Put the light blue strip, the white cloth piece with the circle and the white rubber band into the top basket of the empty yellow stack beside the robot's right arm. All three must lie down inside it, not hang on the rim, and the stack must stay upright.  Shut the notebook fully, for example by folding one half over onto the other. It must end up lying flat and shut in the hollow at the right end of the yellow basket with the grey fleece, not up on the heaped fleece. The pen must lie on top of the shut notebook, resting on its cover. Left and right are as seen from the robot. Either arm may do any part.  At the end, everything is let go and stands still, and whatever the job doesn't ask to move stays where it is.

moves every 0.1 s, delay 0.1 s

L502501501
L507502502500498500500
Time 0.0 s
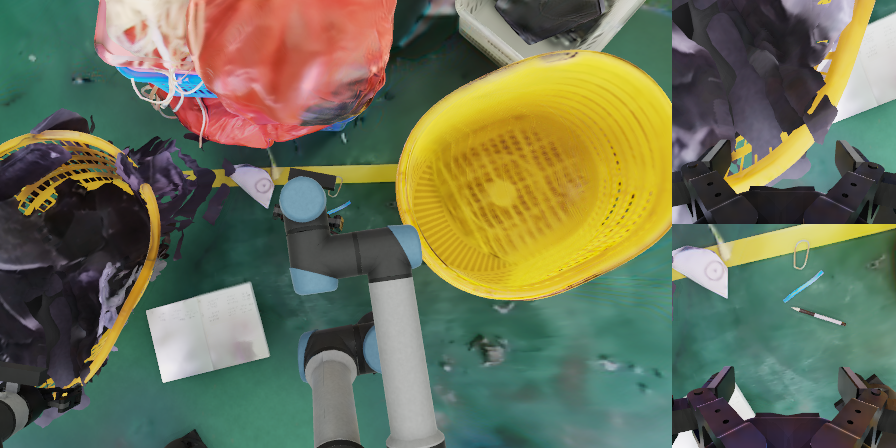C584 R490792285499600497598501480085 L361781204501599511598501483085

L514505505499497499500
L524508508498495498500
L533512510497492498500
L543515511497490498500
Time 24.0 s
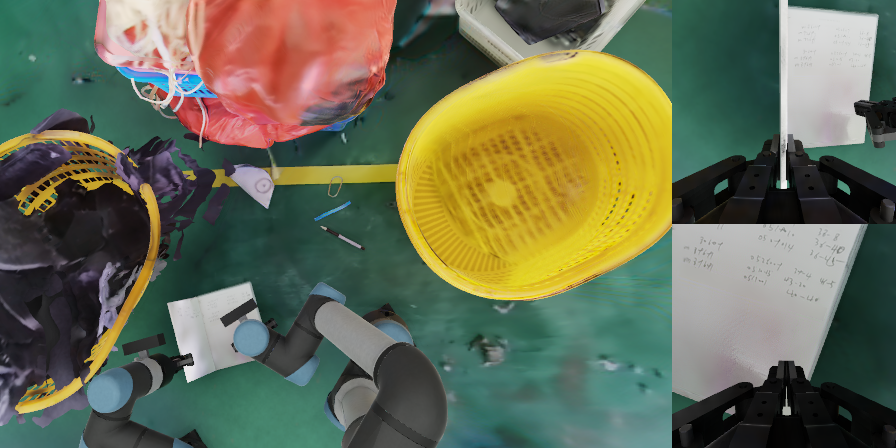C584 R450863219489599493585513551001 L412836208525597506593474525004

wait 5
R502492501500500501521
R503484501500500501521
R514472506500500500521
R524461510500500500521
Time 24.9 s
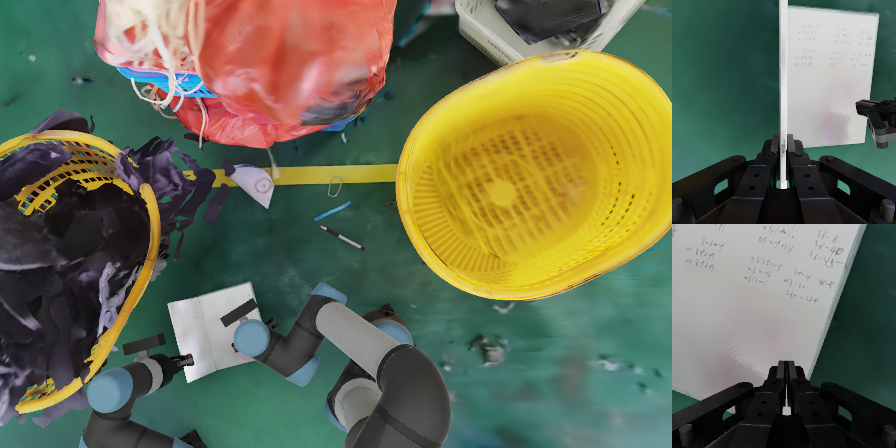C584 R451861219488599493585514552007 L412836207525597506593474525004

R539452517500500500515
R551446522
R555447523
R556451522
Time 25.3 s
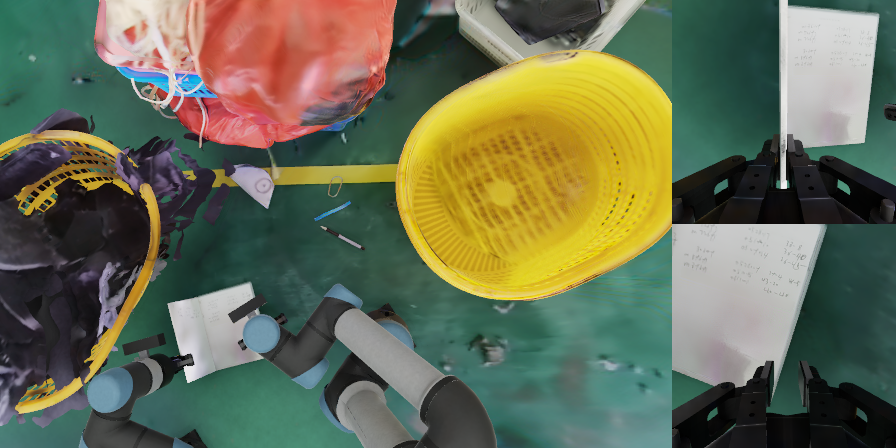C584 R460849223489599493585513552022 L412836207525597506593474525004

R543465516
R528477510
R515486505
R507492503
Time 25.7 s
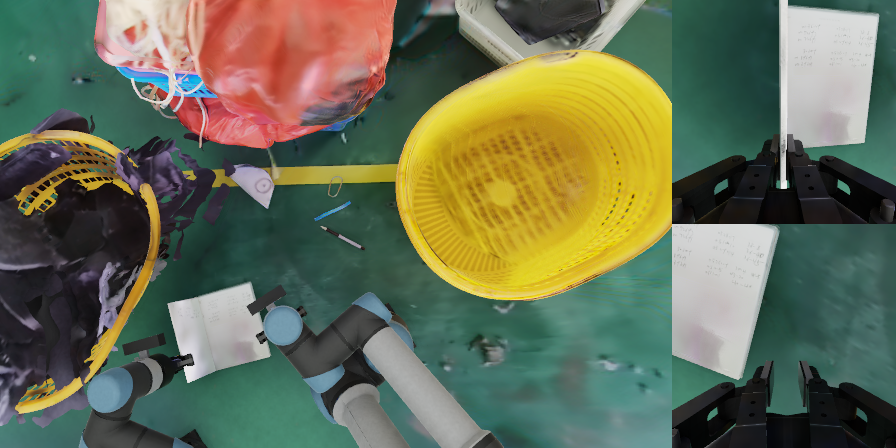C584 R470841226489599493585513552022 L412836207525597506593474525004

R503495502
R501496502
R500497501
R499498501
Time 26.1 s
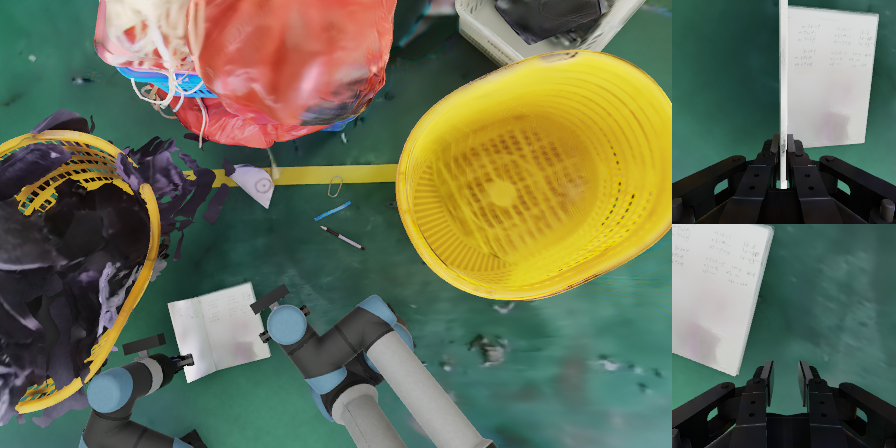C584 R471840227489599493585513552022 L412836207525597506593474524004

hold
hold
hold
hold
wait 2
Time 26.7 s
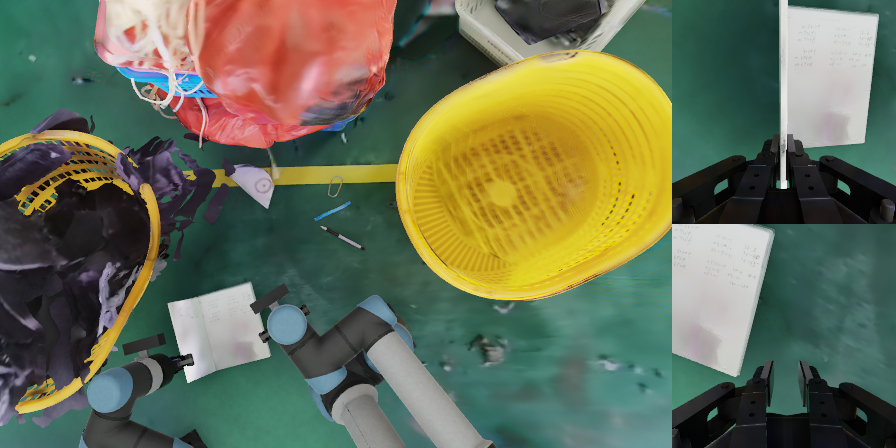C584 R471840227488599493585514552022 L412836208525597506593474524004

hold
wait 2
L505498502499500506496
L510497503497500511496
L513496503496500514496
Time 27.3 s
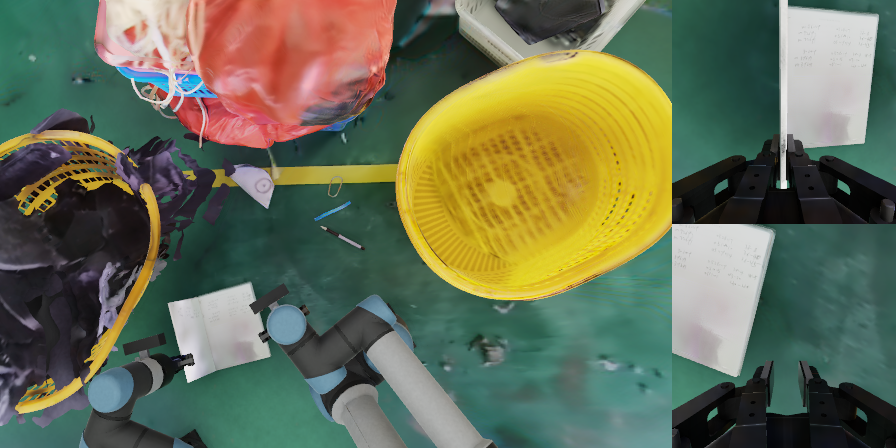C584 R471840227488599493585514552022 L413836208523597506594476525004

L516494504496500517496
L517492504495500518496
L518491505495500519496
L514493504496500515496
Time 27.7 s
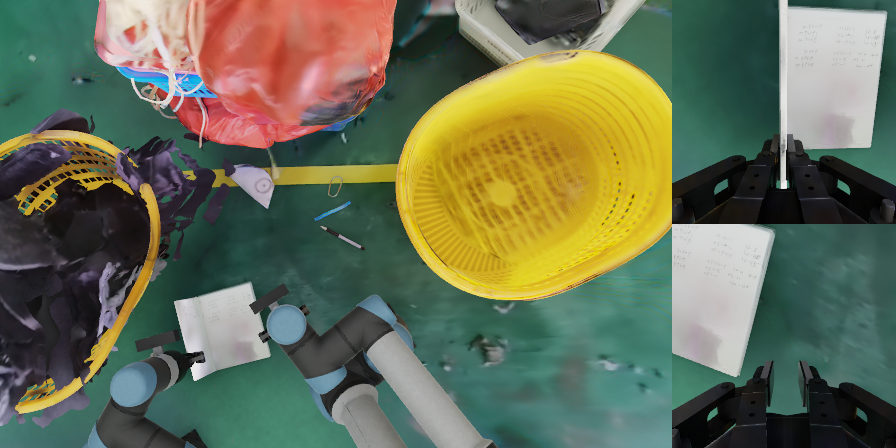C584 R471840227488599493585514552022 L417834209509600502596491525004

L511487501497500510496
L507482498498500506496
L510474485499498503496
L514467473499496502496
